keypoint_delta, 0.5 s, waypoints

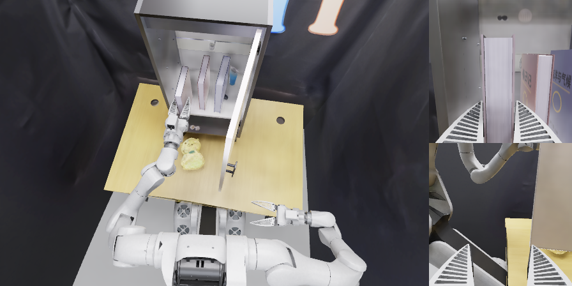R 205 1189 98, -97 20 12, 12 -1 99, 88. L -140 930 585, 14 9 99, 99 0 -14, 46. Camera 1420, 1 93 37, 100 -1 0

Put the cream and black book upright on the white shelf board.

R500500500499500495500500504 L505498562452494508543494495
